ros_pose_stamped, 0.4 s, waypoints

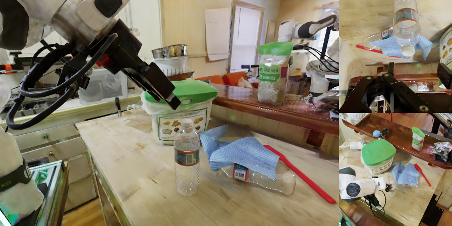R 413 -199 255, 65 8 -75, -12 99 1, 65. Camera 290 -517 347, 35 88 -33, 92 -38 -4
pose: {position: {x: 0.4130, y: -0.1991, z: 0.2551}, orientation: {x: -0.054, y: 0.935, z: 0.023, w: 0.350}}
gripper: {position: 0.0652}

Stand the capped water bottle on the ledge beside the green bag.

pose: {position: {x: 0.4592, y: -0.1976, z: 0.2005}, orientation: {x: -0.054, y: 0.938, z: 0.021, w: 0.341}}
gripper: {position: 0.0574}
